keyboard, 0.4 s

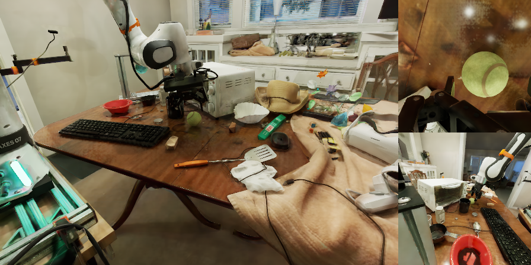R -43 314 819, 15 98 13, -99 15 5, 89. Camera 378, -2 45 89, 100 4 0

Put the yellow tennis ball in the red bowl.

> d2 f14 w2
